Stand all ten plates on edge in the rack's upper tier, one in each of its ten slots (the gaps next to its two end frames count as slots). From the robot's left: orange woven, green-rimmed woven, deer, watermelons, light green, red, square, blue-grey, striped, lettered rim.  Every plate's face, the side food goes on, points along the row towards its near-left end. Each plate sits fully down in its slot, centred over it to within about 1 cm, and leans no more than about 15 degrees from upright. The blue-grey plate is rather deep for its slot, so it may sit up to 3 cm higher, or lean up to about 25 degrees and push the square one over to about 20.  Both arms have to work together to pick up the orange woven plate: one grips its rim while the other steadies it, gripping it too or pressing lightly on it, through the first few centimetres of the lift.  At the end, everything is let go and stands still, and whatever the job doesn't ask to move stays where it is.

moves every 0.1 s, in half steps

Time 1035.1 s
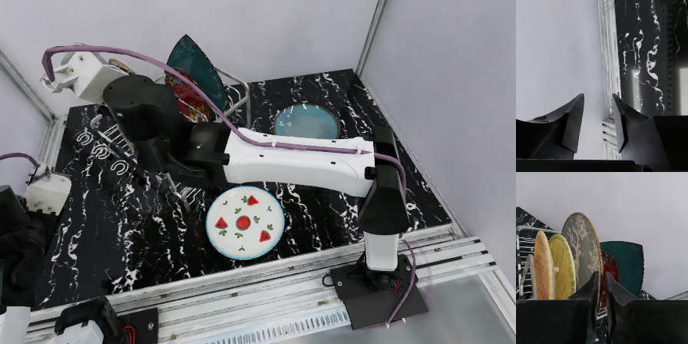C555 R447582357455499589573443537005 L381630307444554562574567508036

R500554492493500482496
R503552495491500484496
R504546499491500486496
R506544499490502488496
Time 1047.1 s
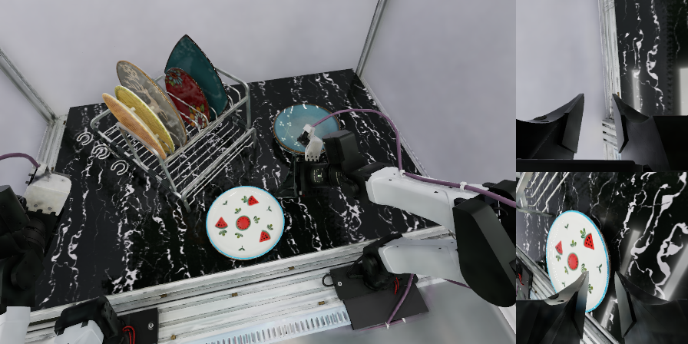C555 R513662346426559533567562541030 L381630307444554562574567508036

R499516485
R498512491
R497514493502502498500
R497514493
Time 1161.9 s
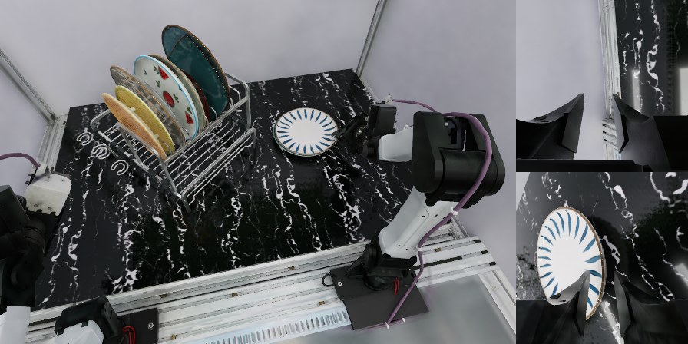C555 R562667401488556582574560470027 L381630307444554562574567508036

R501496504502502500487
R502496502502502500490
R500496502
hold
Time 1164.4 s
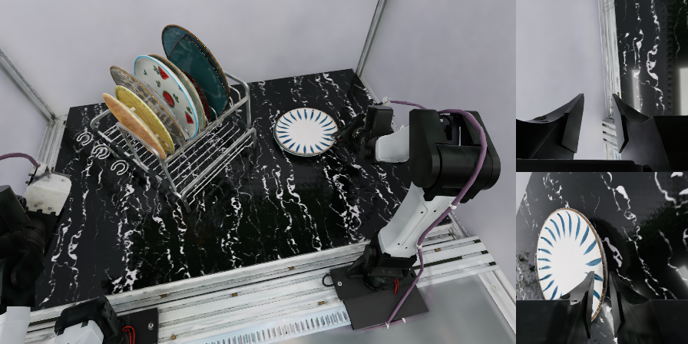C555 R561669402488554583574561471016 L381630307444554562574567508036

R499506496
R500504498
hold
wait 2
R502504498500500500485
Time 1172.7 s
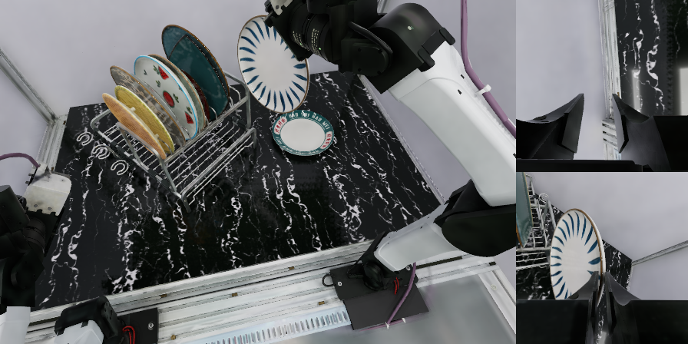C555 R513568377466528590572446544005 L381630307444554562574567508036

R502406498523498517496
R504406499523498517496
R502404500523498519496
R500404502523498519496
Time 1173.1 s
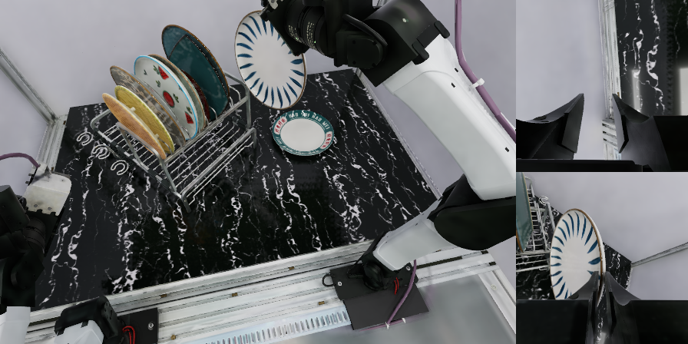C555 R511567379466528590572446544005 L381630307444554562574567508036

R500408502523498519496
R505412497523498517496
R509414494523498517496
R512414490523498519496
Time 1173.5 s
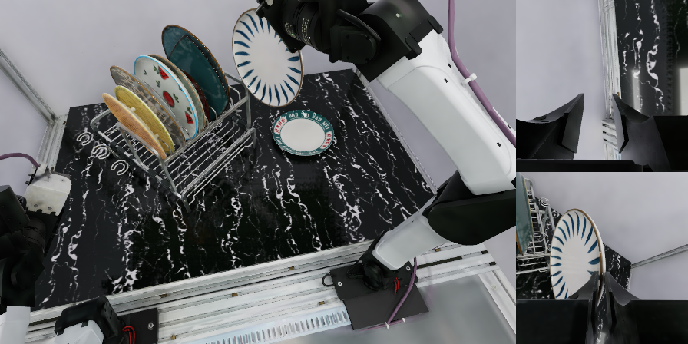C555 R510566380466528590571446544005 L381630307444554562574567508036

R512412490523498519496
R512412490523498519496
R512412490523498519496
R512412490523498519496
R512412490523498519496
R512418492523500519496
R509428494519500516496
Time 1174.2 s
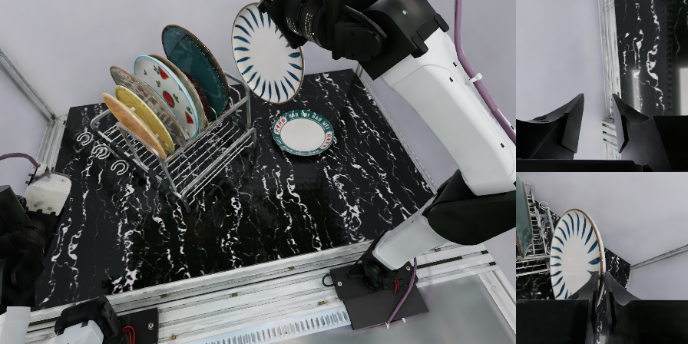C555 R510564379465526590572446544005 L381630307444554562574567508036

R509432494519500516496
R509432494519500516496
R509432494519500516496
R509432494519500516496
R509432494519500516496
R509434494519500516496
R509440496517500516496
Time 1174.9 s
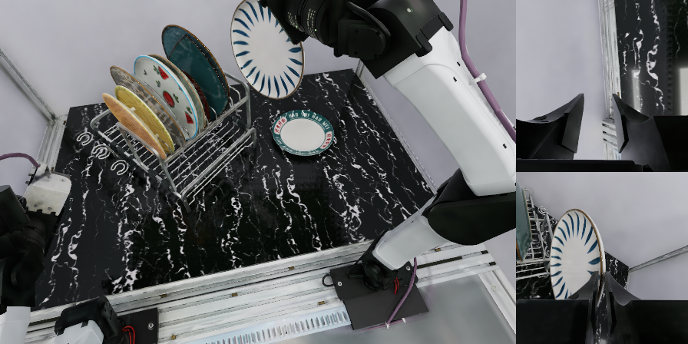C555 R510561379464522591573446542005 L381630307444554562574567508036

R507454495512500513496
R509466494508500510496
R509472494507500507496
R507478493507500506496
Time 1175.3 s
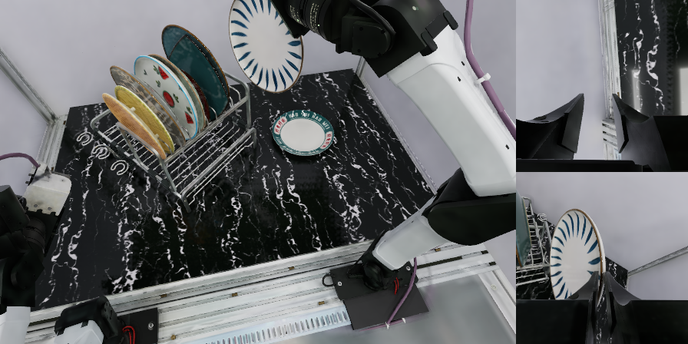C555 R510558379464520591574447541005 L381630307444554562574567508036

R507480493505500505496
R507480493505500505496
R507480493505500507496
R507480493505500507496
R491484506505498505496
R474486519505496503496
R450490537506494501496
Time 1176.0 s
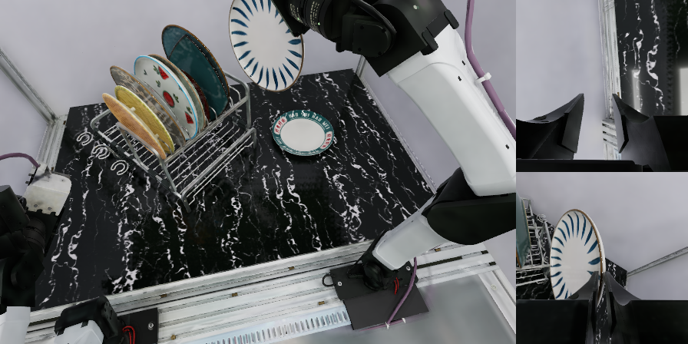C555 R510557380464518591574446540005 L381630307444554562574567508036

R426500552506492499496
R426510552502492498496
R422518553500492498496
R422514551502492500496
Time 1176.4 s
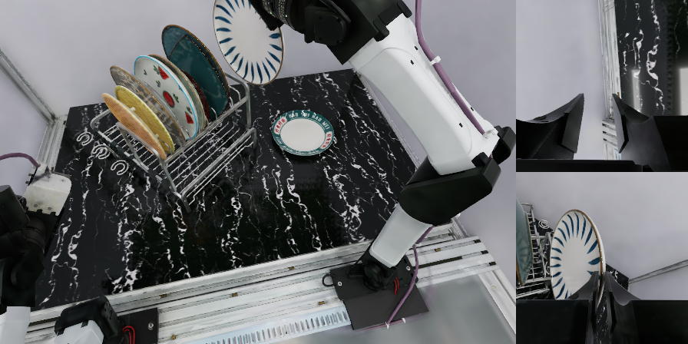C555 R500560388462519590572445542005 L381630307444554562574567508036

R434502542504494503496
R434504542504494503496
R439506539504496503496
R441506537504496503496
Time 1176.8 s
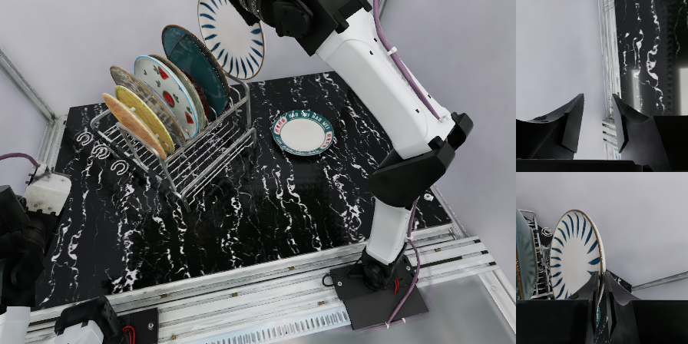C555 R491561395461519590571444543005 L381630307444554562574567508036

R456508528
R463510523
R470508518
R472502515503498505496
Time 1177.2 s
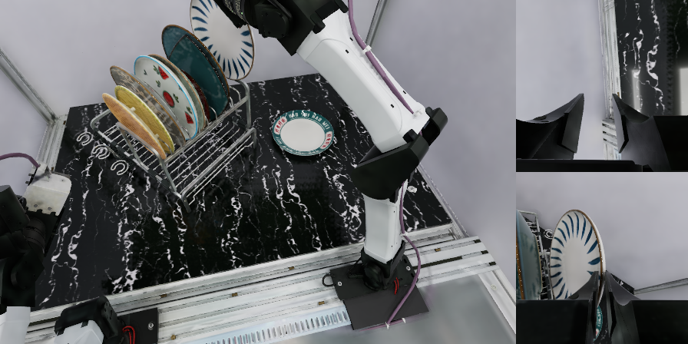C555 R486564399460520590570444544005 L381630307444554562574567508036

R473500513505498505496
R475502511505498505496
R478504510505500505496
R480508510
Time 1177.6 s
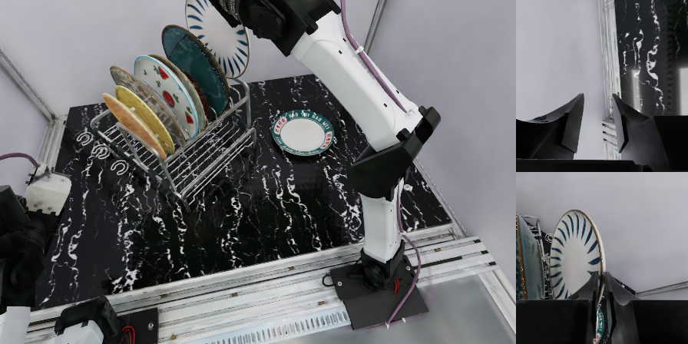C555 R483564399459518590571444543005 L381630307444554562574567508036

R479518512
R481526514
R485526513
R490520510
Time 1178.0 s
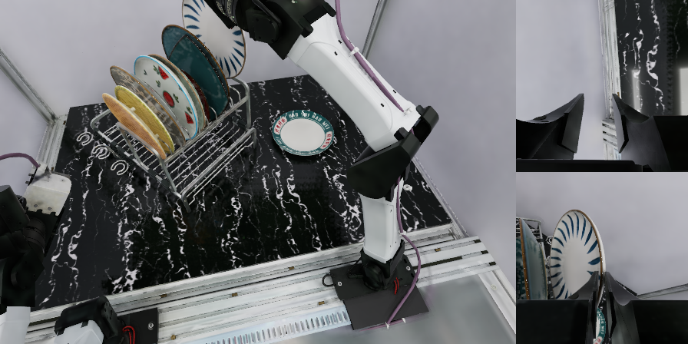C555 R482565400459517590571445543005 L381630307444554562574567508036

R492516511
R492516509
R492518509
R492518509
R492518509
R492518509
R492518509
R492518509
R492518509
R492518509
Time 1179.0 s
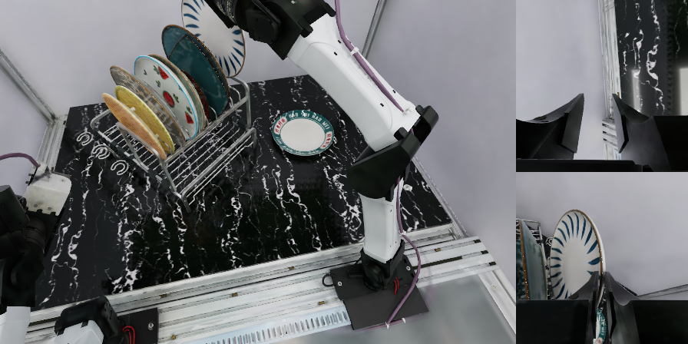C555 R482565400459516590571445543005 L381630307444554562574567508036

R492518509
R493518507
R494514507
R495514505
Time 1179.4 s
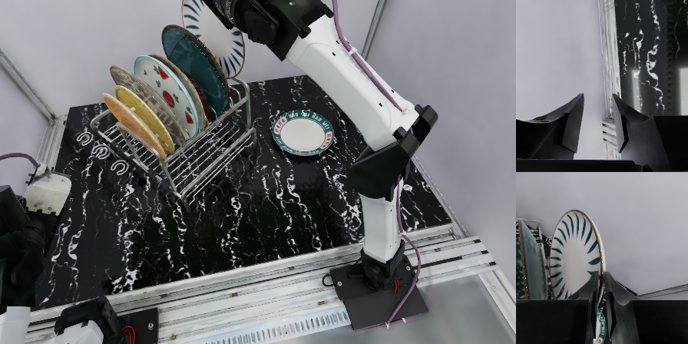C555 R481565401459517590571445543005 L381630307444554562574567508036

R495512505
R495512505
R495510503
R495510505
R495510505
R495510505
R495510503
R495510505
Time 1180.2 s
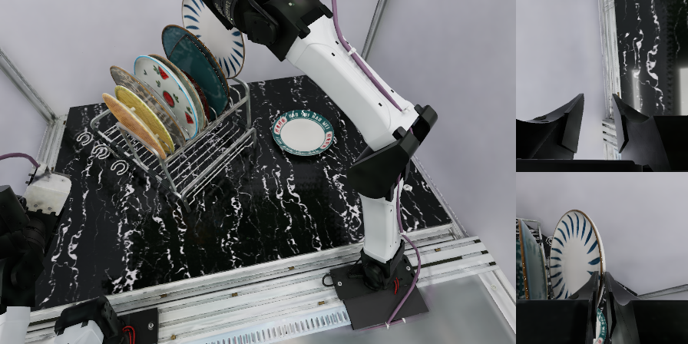C555 R481566401459517590572445543005 L381630307444554562574567508036

R495510503
R495510503
R495510503
R495516503
R494522501
R494524501
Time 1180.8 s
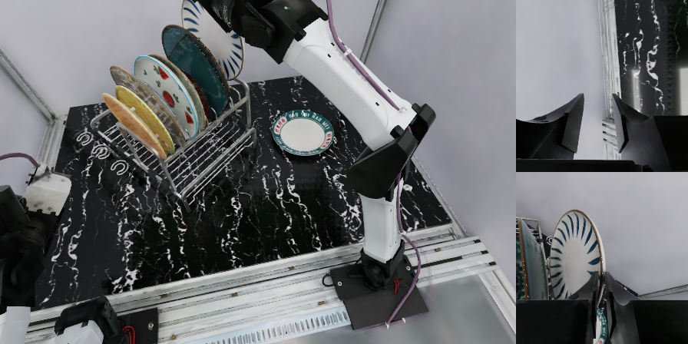C555 R480569402460518590571444543005 L381630307444554562574567508036

R497516495
R502500490
R506488489505500505496
R511488486505500505496
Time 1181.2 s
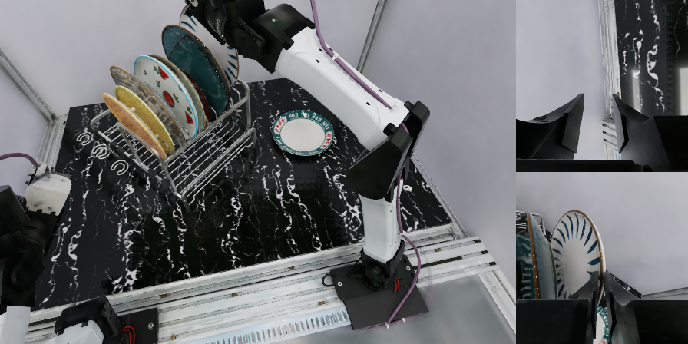C555 R477575402459520589569443545005 L381630307444554562574567508036

R520486484505502505496
R522480484505502505496
R524472482509502508496
R526468483509504508496
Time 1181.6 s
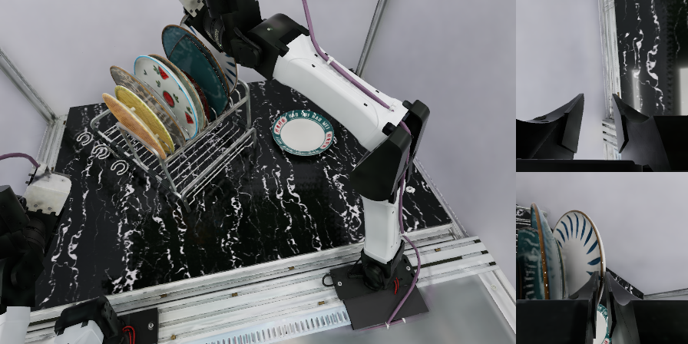C555 R476579402459521589569443546005 L381630307444554562574567508036

R526468481511504508496
R525468479511504508496
R523468478512502511496
R525468479510502510496
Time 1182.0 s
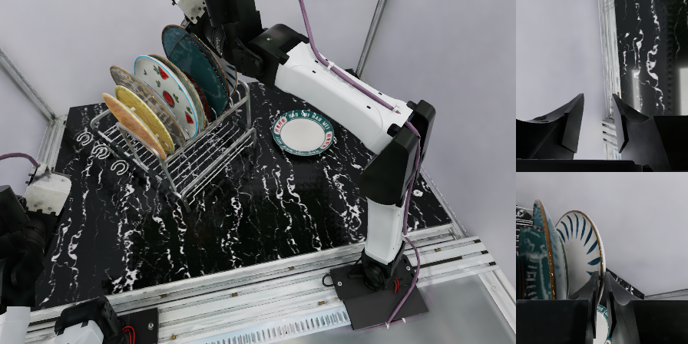C555 R476581400458519589569443545005 L381630307444554562574567508036

R523470476510502510496
R519470475512502513496
R519470475512502513496
R517470475512502513496
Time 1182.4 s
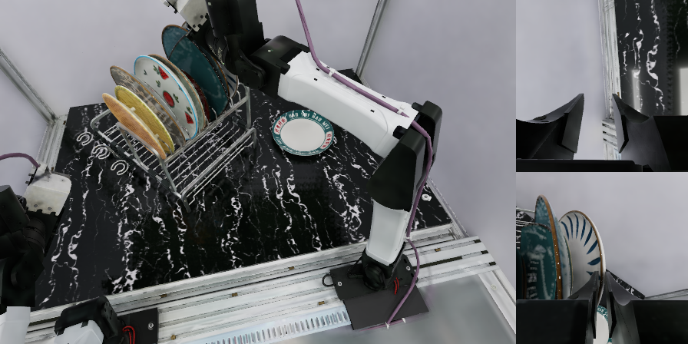C555 R476582399458516589570443543005 L381630307444554562574567508036

R516470473511502515496
R516470473509500514496
R514472472509500514496
R514474472509500514496
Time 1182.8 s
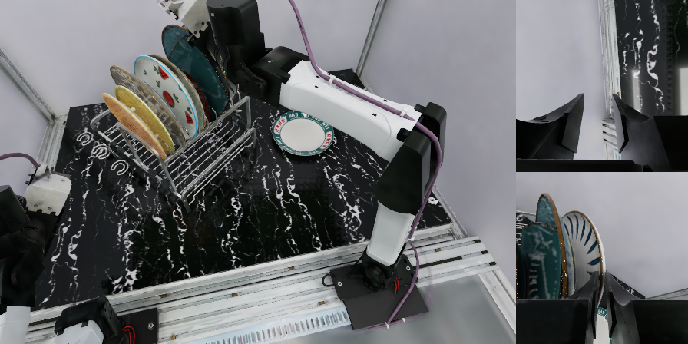C555 R476583398458512590571443541005 L381630307444554562574567508036

R512474472509500514496
R511478474509498514496
R511480474509498514496
R510484473507498514496
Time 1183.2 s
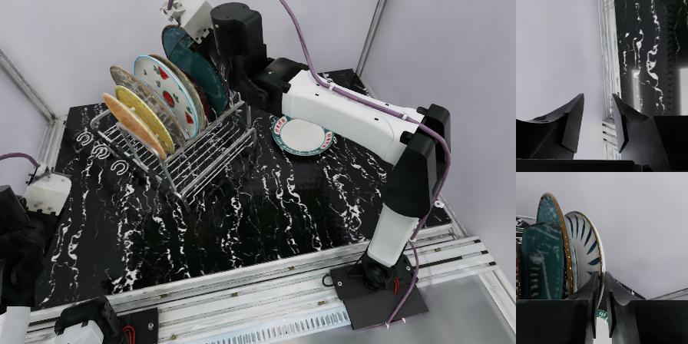C555 R477584396458507590573443538005 L381630307444554562574567508036

R510488473507498514496
R509484475507498516496
R511486478507496516496
R509488477507496516496
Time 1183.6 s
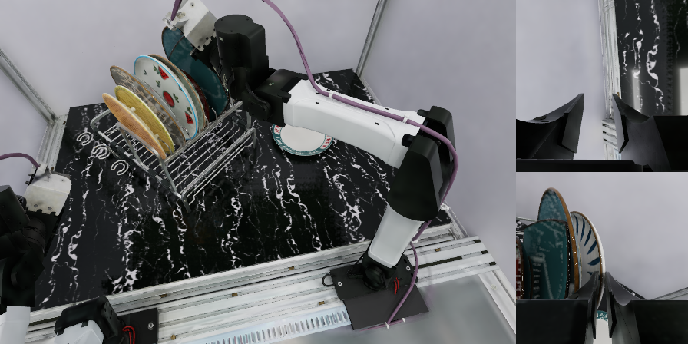C555 R477586395458504591574443536005 L381630307444554562574567508036

R509490477507496516496
R506492479507496516496
R504494480505496515496
R502498480505496515496
